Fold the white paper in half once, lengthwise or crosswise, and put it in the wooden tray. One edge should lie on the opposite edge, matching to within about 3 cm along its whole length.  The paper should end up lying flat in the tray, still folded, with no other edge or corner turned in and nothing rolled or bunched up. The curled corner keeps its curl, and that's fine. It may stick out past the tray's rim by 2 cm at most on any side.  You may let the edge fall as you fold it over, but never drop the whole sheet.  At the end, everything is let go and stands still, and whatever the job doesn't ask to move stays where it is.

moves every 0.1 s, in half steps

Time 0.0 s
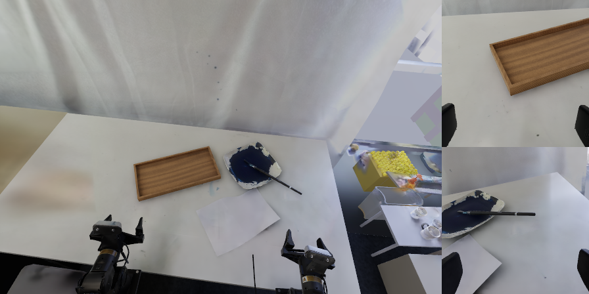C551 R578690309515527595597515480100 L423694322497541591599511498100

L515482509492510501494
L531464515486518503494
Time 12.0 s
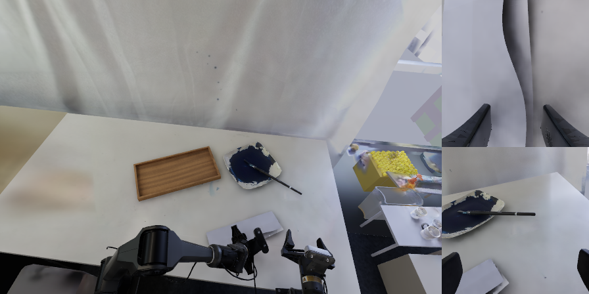C551 R578690309515527595597515480100 L531725310522589540536531412042

L510472503501500492500
L508476503501500494500
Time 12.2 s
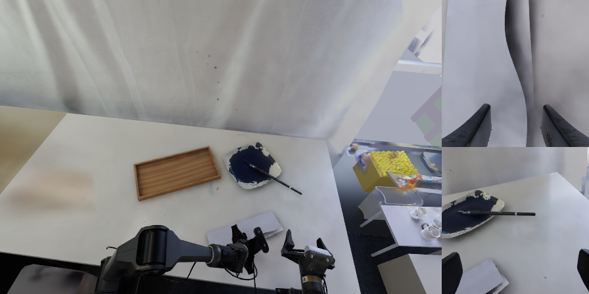C551 R578690309515527595597515480100 L532723310523589540537531412042

L506482501
L504490502
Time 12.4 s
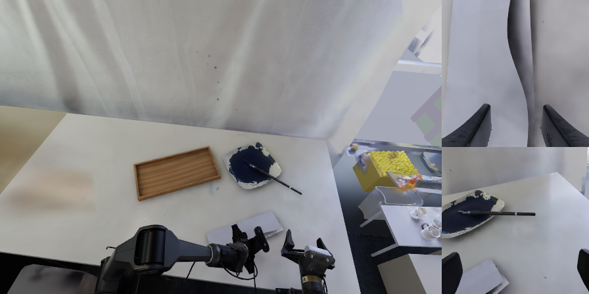C551 R578690309515527595597515480100 L532722310524588541537531412042

L502496502
hold
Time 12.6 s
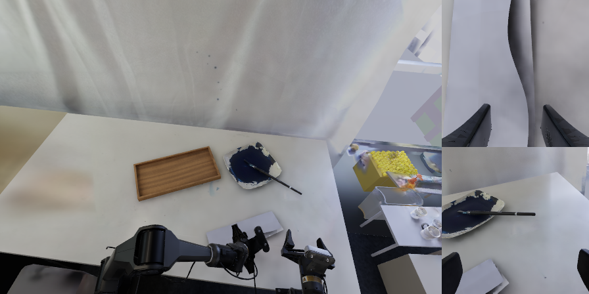C551 R578690309515527595597515480100 L532722310524588541537531412042

hold
hold
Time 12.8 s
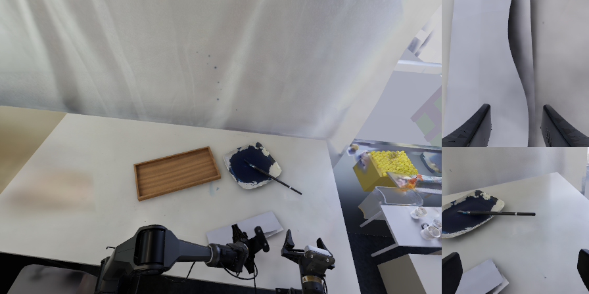C551 R578690309515527595597515480100 L532722310524588541537531412042

hold
hold
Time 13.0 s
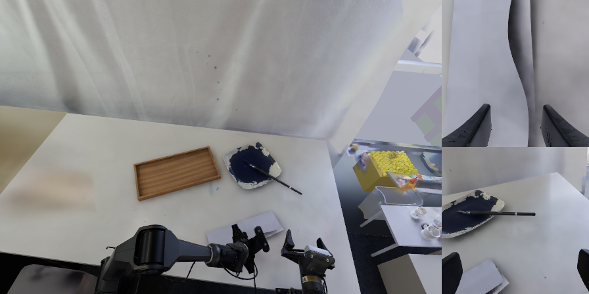C551 R578690309515527595597515480100 L532722310524588541537531412042

hold
hold
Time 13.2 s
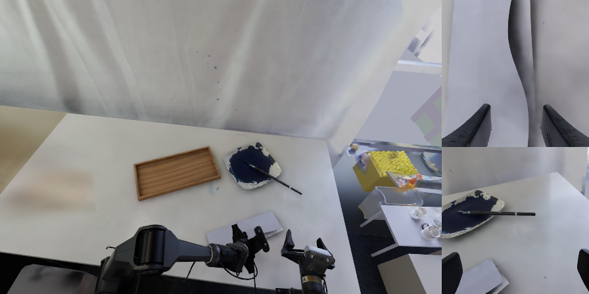C551 R578690309515527595597515480100 L532722310524588541537531412042

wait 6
L498502498494500499500
L496504496490500495500
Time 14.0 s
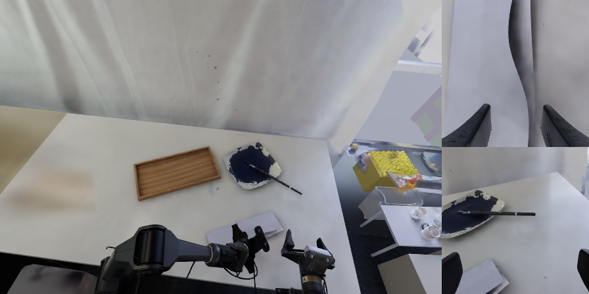C551 R578690309515527595597515480100 L533721310525588540538529412042

L489510491479502492500
L480520484469504489500
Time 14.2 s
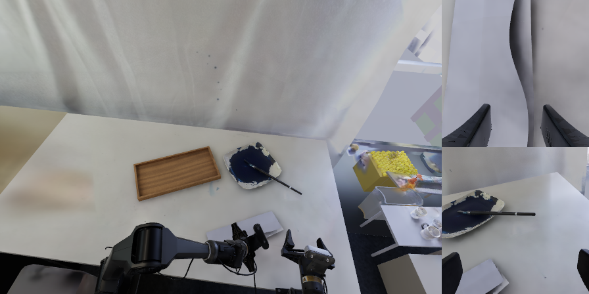C551 R578690309515527595597515480100 L532721310528589535539523411042

L476530480463504489500
L478532480465504489500
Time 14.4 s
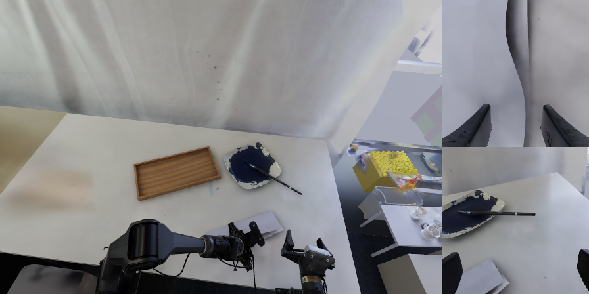C551 R578690309515527595597515480100 L531723309531591526539513409042

L484524483475504492500
L489522487486502495500
